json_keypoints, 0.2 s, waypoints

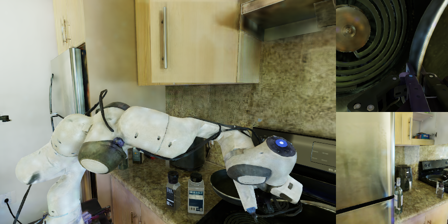R 583 -488 121, 41 31 -86, 52 69 50, 9. Camera -46 -736 565, 61 78 -14, 79 -62 -1
{"arm": {"points": [534.4, -525.3, 224.3, 576.0, -498.0, 114.2, 590.9, -478.1, 128.5]}}

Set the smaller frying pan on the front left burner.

{"arm": {"points": [535.6, -526.4, 224.0, 580.5, -496.7, 116.3, 590.8, -482.8, 126.3]}}
